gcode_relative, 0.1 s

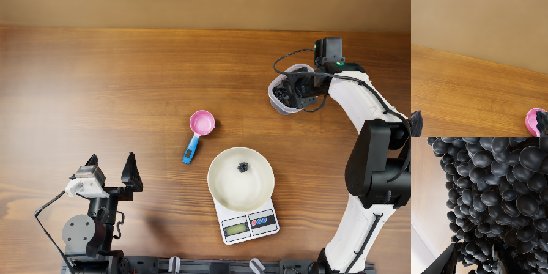R 495 -185 62, 31 37 -87, -82 -36 -45, 24. L 245 248 188, 100 -1 -10, 1 -97 23, 88. Camera 71 33 827, 34 1 -94, 2 -100 0

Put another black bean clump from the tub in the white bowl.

T1 G91 G1 X0.1 Y0.2 Z-0.9 A0.3 B0.1 C0.4 S25.3
